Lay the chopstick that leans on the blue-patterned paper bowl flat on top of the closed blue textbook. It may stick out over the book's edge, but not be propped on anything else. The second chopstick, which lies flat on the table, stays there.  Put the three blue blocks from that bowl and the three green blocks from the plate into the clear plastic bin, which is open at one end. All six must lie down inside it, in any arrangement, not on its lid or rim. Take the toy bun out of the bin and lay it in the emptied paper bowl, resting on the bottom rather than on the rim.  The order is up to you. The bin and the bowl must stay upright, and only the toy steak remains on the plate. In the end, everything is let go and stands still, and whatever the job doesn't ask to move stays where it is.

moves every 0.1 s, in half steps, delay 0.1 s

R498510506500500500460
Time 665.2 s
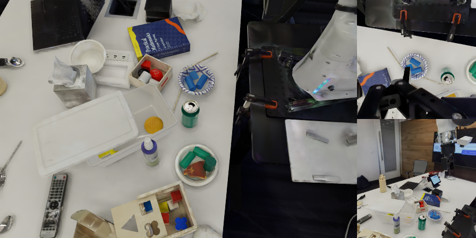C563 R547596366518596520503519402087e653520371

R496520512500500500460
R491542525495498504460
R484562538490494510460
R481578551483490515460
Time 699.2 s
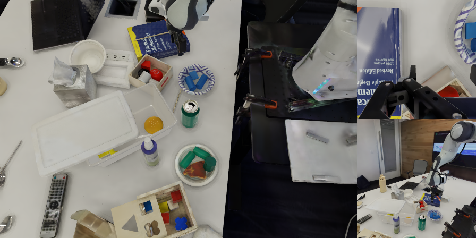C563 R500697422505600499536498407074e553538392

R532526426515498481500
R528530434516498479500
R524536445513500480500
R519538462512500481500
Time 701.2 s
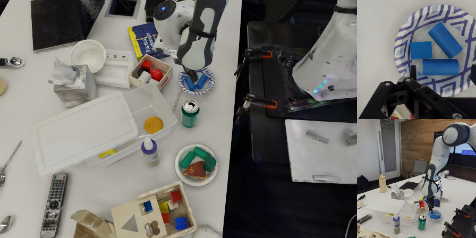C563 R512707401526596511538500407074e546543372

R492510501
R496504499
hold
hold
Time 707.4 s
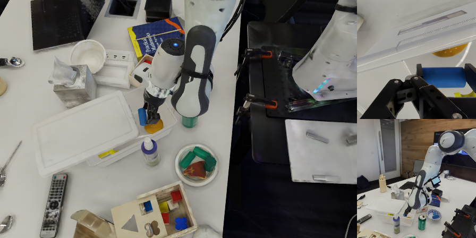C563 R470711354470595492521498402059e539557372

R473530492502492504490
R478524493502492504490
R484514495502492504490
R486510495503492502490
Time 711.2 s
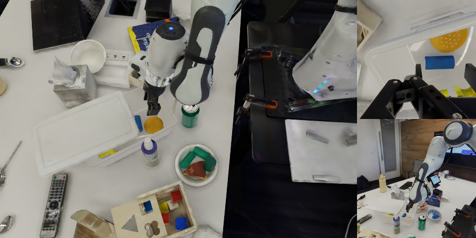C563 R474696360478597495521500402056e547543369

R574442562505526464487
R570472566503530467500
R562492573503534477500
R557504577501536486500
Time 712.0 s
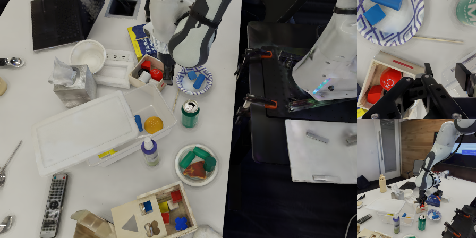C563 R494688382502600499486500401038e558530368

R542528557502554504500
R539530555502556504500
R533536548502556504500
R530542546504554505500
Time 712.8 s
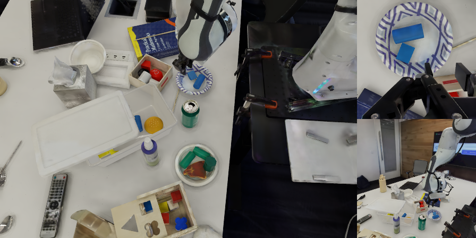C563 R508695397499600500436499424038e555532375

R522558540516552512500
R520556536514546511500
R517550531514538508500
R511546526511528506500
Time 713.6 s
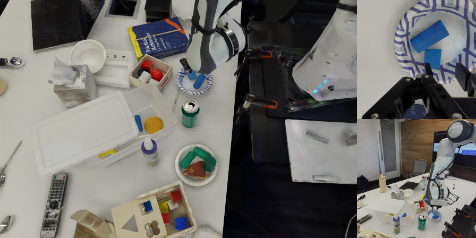C563 R515705406494599512413501450038e548541383

R493532512505510504500
R493534512505510504500
R493530510503508502500
R490526507503506502500
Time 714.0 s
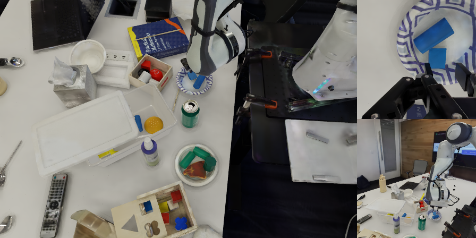C563 R516707407494599513411501454038e547544385

R488522503
R486518502
R489518501
R489516501
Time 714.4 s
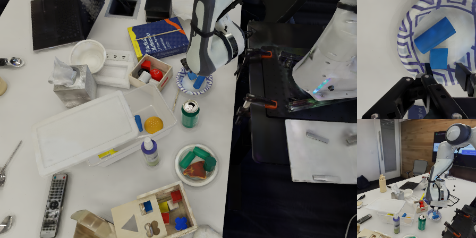C563 R516707408494599514411501455038e546545385

R492516501
R495514504
R498508503
R498502503
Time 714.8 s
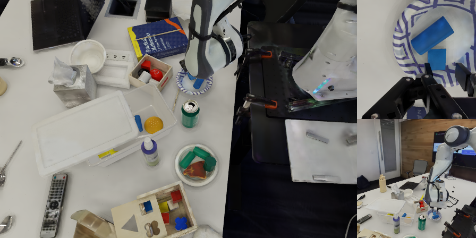C563 R515709408493599515410500456038e545547386

hold
R500494500
R501494498
R501494498
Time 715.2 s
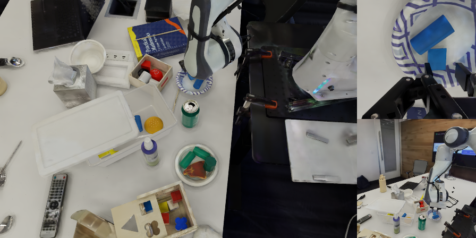C563 R515710408493599515410500457038e544548386

R501494498
R501494498
R501494498
R501494498
R501494498
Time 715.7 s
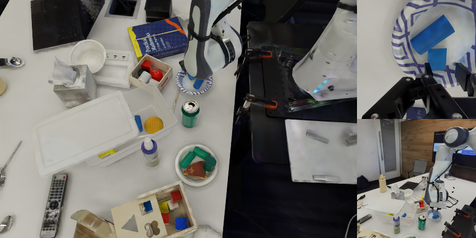C563 R515710408493599515410500456038e544548387

R504518498496494505505
R508540496494490511505
R508554499494490511500
R511568509495496506500
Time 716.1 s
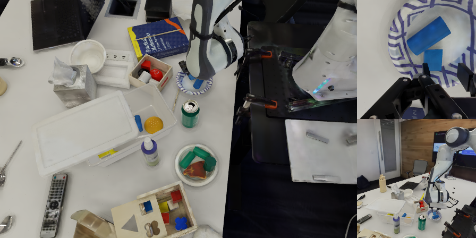C563 R514711407489598514412497453043e544549391

R505564506e480562540
R496554499e477552510
R488540493
R489532494
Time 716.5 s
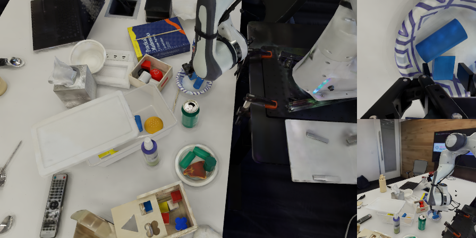C563 R516717409488599512413495451043e543555400

R492526497
R493524500
R494522501
R496520502
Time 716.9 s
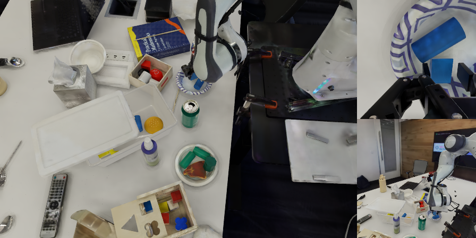C563 R515718408488599511413495451043e543557400

R497520500500502500460
R497520500500502500460
R498518499500502500460
R498514499500502500469
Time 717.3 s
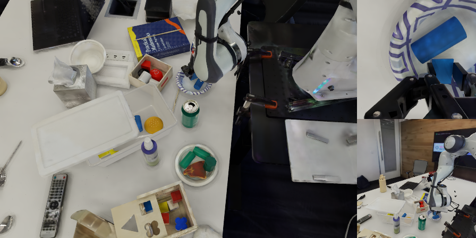C563 R515719408487599512413495452029e542557400

R500514497500500500472
R499512494498500499487e495508494
R499512494e495508494
R499510494
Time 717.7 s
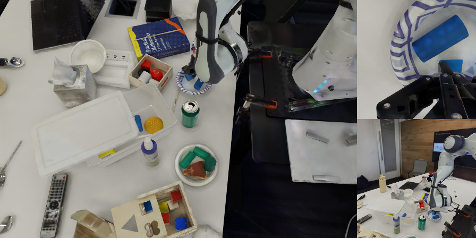C563 R515719409487598513413495452000e542558399

R499510494
R499510494
R499510494
R499510494
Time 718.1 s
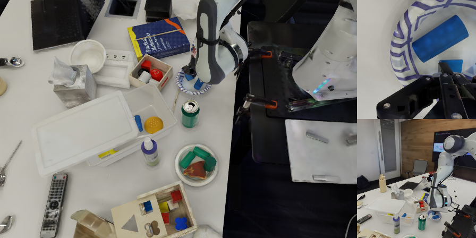C563 R515719409487598513413495452000e542557398

R499510494
R499510494
R499498494
R499486494
R499458494
R499430494
R490388477492488491500
R484354458485476483500
R475352438481464478500
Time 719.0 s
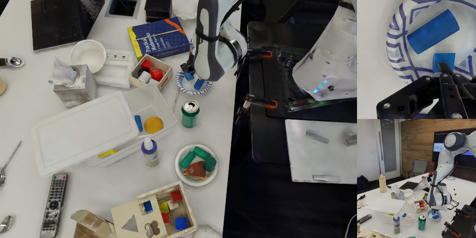C563 R513713409488598512414496449000e544551394

R468358420478458476500
R473384411481454478500
R477408415485452481500
R480432421490448487500
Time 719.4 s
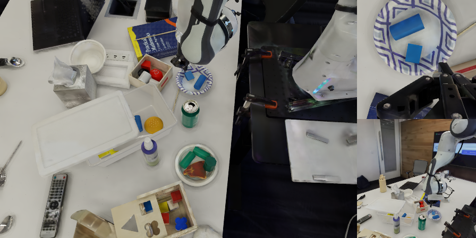C563 R505696399496600503425499433000e554534376

R475446431494448491500
R471456432495446494500
R466460429495446494500
R462466425497444498500
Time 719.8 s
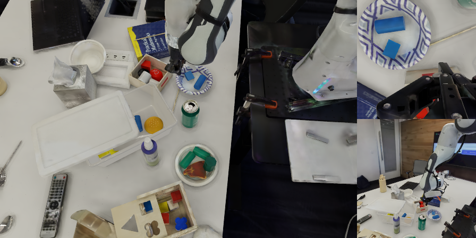C563 R499689387498600502445501417000e559529369

R457470424497444500500
R458480427498444509500
R459488426499446514500
R458498430500448523500
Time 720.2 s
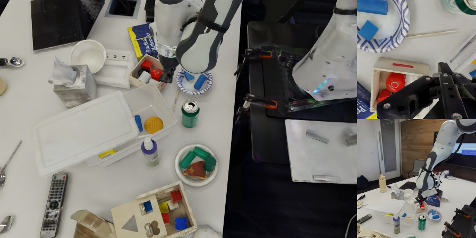C563 R491686376495600501469500405000e559529366

R457506434499450527500
R459518441498452532500
R462526448497454530500
R460536454496454532500
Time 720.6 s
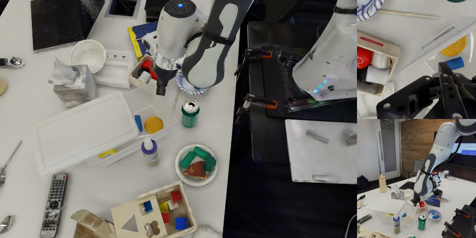C563 R483686364480598498493497400000e557532367

R455542453494454534500
R450550454492456534500
R444560455490458533500
R440570459491468525500
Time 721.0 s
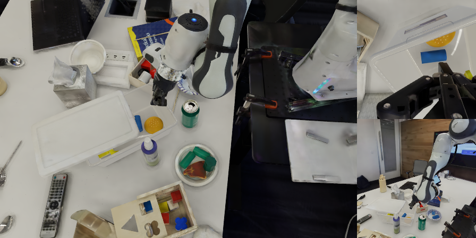C563 R478691357465593490516495401000e548540376

R440572469492478517500
R444568475496486512500
R447554477498490509500e464574508
R459534481498494506500
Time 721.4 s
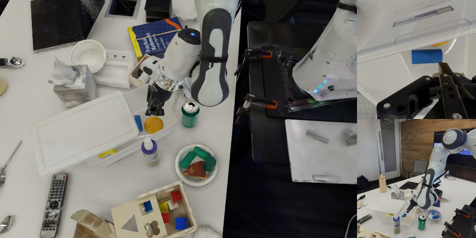C563 R472702352460590483527494404000e540554383

R465524486498494506500
R470518490499496504500
R472516494501496506500e490526497
R475516493
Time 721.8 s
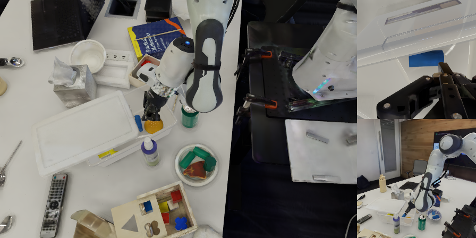C563 R469707350459590482528493404000e537560383

R480510497
R481510498
R482508501
R482506501
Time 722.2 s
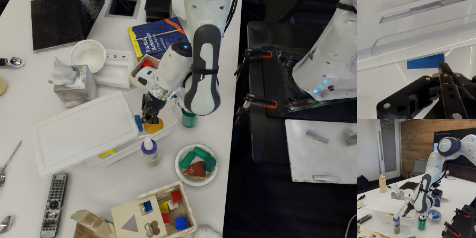C563 R467710349459589481529493404000e536563382

R482506501
R483506502
R486502502
R486500502
